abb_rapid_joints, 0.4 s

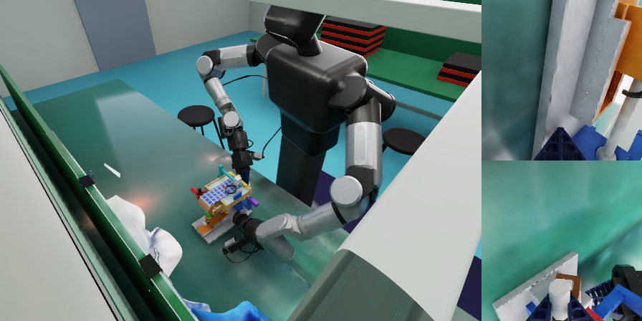R joints -62 -61 107 -121 -164 -19 50, 234 -22 68, 13 68 -72, -14 73 67, 14. L joints -42 46 -66 -63 -40 -46 -85, 345 77 22, 7 -80 -59, 30 -55 78, 0. Camera 644 618 871, -39 -65 -65, -86 51 0
T_ROB_R: MoveAbsJ [-61.9,-60.7,106.8,-121.1,-164.3,-18.6,50.0], vmax, fine, tool0;
T_ROB_R: g_MoveTo 13.6;
T_ROB_L: MoveAbsJ [-42.2,46.4,-66.5,-63.0,-40.4,-45.9,-85.0], vmax, fine, tool0;
T_ROB_L: g_MoveTo 0.0;

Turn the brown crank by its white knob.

T_ROB_R: MoveAbsJ [-61.5,-60.9,106.6,-121.0,-164.0,-18.7,50.0], vmax, fine, tool0;
T_ROB_R: g_MoveTo 0.0;
T_ROB_L: MoveAbsJ [-41.8,46.3,-67.0,-62.8,-40.7,-45.1,-85.1], vmax, fine, tool0;
